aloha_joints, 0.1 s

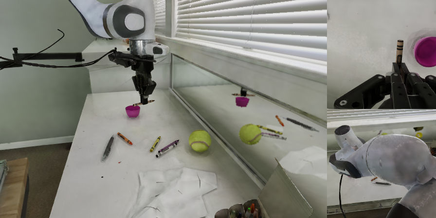R joints 15 15 7 -119 -3 135 14, 543 216 81, 0 2 -100, -17 99 2, 8. Camera 286 -483 344, 40 84 -37, 90 -43 0
[0.259, 0.266, 0.117, -2.082, -0.047, 2.358, 0.250, 0.09]

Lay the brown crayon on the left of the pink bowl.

[0.338, 0.324, 0.109, -2.007, -0.069, 2.327, 0.514, 0.00]
